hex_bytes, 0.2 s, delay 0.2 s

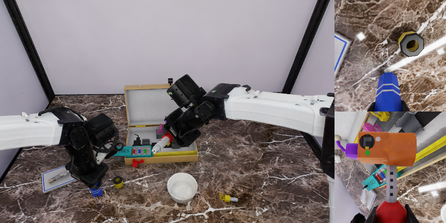R 3 519 491, -45 83 33, 63 55 -55, 30. L -226 594 374, -2 100 4, 87 3 -49, 30. Camera 663, -1 65 76, 100 1 0

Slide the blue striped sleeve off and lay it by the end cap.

800800800800800800D137FF7FE7F97FD7FE80EC0B
